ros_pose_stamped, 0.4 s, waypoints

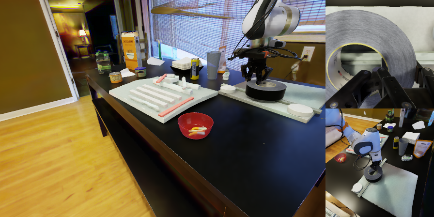R 494 -286 63, -2 -1 -100, 100 -9 -2, 38. Camera 180 503 337, 71 -53 -46, -62 -78 -6
pose: {position: {x: 0.4938, y: -0.2855, z: 0.0630}, orientation: {x: -0.738, y: -0.675, z: 0.011, w: 0.002}}
gripper: {position: 0.0382}

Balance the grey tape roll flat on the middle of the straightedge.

pose: {position: {x: 0.5028, y: -0.2883, z: 0.0576}, orientation: {x: -0.731, y: -0.682, z: 0.000, w: 0.002}}
gripper: {position: 0.0001}
